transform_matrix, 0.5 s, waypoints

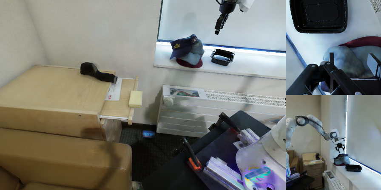R 548 -471 270, 13 -31 -94, -30 89 -33, 62. Camera 66 411 477, 62 -45 -64, -55 -83 7
matrix: -0.945 -0.299 0.133 0.548 -0.326 0.894 -0.307 -0.471 -0.027 -0.333 -0.943 0.270; gripper: 0.062

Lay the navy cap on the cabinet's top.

matrix: -0.965 -0.242 0.102 0.684 -0.257 0.949 -0.184 -0.380 -0.052 -0.204 -0.978 0.245; gripper: 0.072
